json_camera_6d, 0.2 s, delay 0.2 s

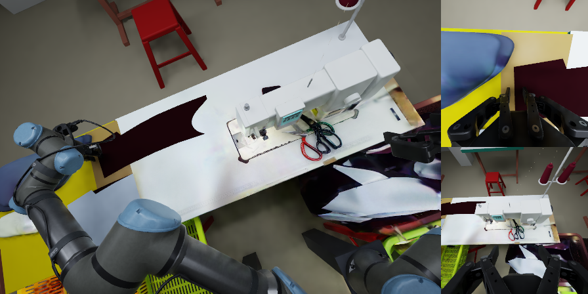R 355 -36 428, -6 -22 97, 93 -37 -3, 88. L -521 42 952, 13 23 96, 90 -43 -1, 34. Camera 880, -13 -23 -97
{"right": {"position": [0.355, -0.036, 0.428], "rotation": [-0.370, -0.900, -0.229, 0.927, -0.375, -0.026], "gripper": 0.088}, "left": {"position": [-0.521, 0.042, 0.952], "rotation": [-0.415, -0.871, 0.265, 0.901, -0.434, -0.014], "gripper": 0.034}}

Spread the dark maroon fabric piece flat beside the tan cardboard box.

{"right": {"position": [0.355, -0.036, 0.428], "rotation": [-0.370, -0.900, -0.229, 0.927, -0.375, -0.026], "gripper": 0.088}, "left": {"position": [-0.527, 0.040, 0.914], "rotation": [-0.415, -0.870, 0.265, 0.901, -0.434, -0.014], "gripper": 0.034}}
